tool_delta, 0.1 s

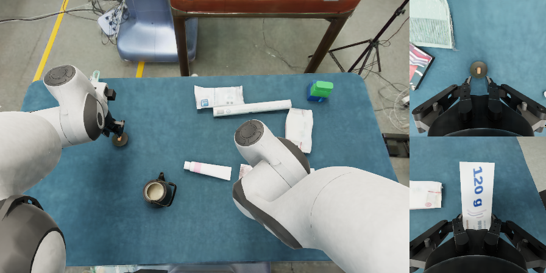R 231 792 184, 42 90 -9, -19 -1 -98, 56. L -325 776 335, 0 100 0, 100 0 -4, 32. Camera 864, -1 92 38, 100 1 0

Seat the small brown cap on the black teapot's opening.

R576526534502473498499 L500500500500500500499
